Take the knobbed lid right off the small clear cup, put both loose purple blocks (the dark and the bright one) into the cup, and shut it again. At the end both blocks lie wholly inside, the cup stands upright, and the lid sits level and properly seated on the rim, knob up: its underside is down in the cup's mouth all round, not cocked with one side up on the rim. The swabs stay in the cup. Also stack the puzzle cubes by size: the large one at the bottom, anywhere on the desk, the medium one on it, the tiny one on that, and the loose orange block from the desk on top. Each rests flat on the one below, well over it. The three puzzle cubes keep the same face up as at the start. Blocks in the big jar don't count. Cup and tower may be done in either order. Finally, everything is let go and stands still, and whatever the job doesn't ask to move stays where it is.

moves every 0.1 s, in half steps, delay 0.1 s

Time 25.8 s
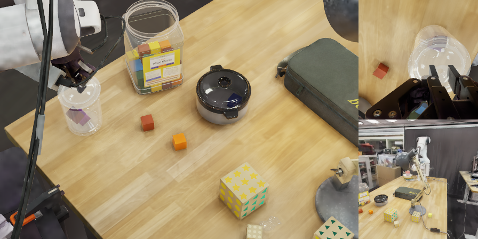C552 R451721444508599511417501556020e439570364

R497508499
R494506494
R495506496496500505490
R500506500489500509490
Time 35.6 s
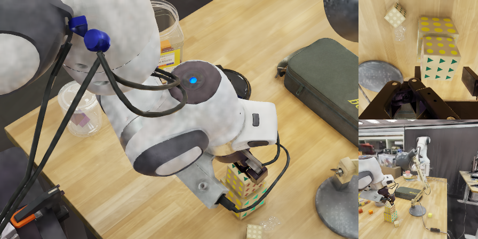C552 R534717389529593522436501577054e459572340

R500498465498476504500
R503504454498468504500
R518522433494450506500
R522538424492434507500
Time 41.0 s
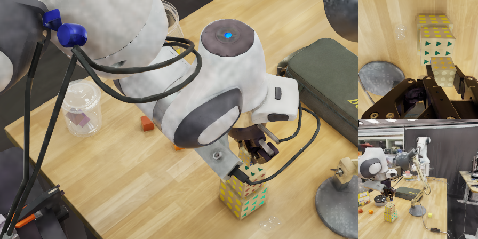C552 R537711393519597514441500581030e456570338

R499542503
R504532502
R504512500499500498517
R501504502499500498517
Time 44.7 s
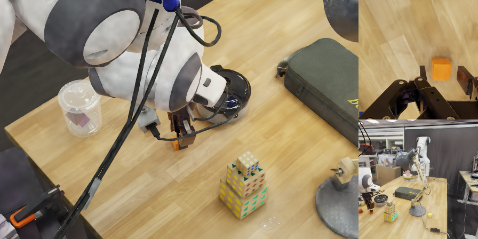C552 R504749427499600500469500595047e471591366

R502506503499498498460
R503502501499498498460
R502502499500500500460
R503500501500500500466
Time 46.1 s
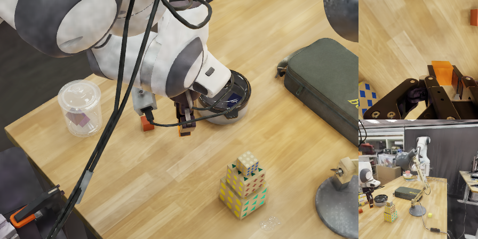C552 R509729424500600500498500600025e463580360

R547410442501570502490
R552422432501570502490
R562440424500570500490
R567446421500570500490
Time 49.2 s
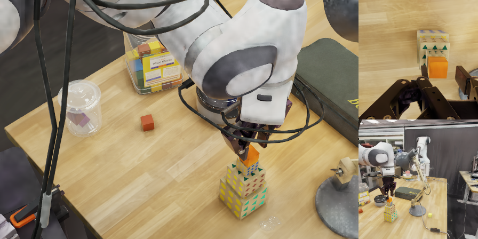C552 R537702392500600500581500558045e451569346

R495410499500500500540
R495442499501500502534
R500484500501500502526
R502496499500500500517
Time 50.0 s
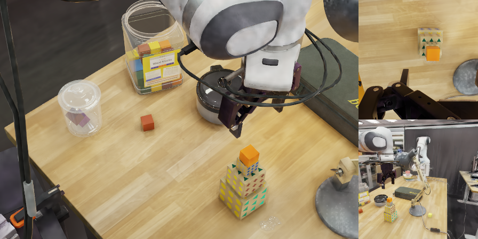C552 R536688392500600500581500558088e443565344

hold
hold
hold
hold
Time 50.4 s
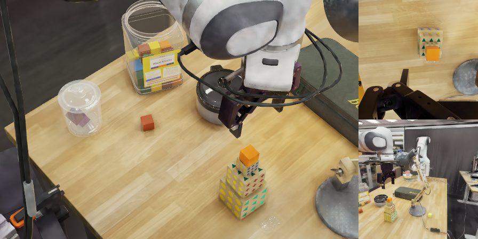C552 R536688392500600500581500558088e443565344

hold
hold
hold
hold
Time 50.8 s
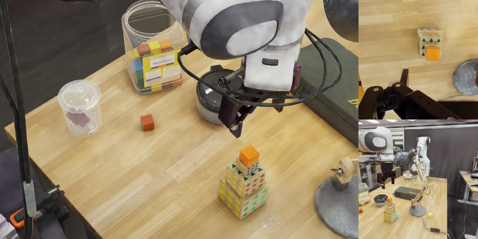C552 R536688392500600500581500558088e443565344

hold
hold
hold
hold
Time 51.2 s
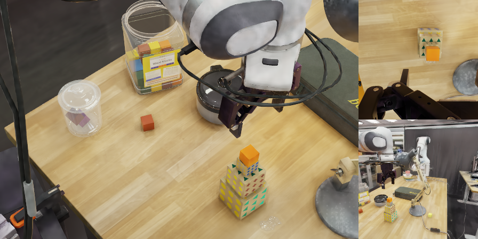C552 R536688392500600500581500558088e443565344

done
